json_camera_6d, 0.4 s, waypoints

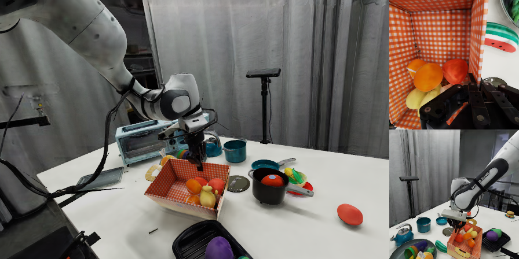R 22 144 689, 18 93 33, 42 -37 83, 7. Camera 471, -15 -94 -31
{"arm": {"position": [0.022, 0.144, 0.689], "rotation": [-0.887, 0.013, 0.461, 0.423, -0.374, 0.825], "gripper": 0.007}}

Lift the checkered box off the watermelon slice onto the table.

{"arm": {"position": [0.028, 0.125, 0.689], "rotation": [-0.902, 0.003, 0.432, 0.422, -0.211, 0.882], "gripper": 0.000}}
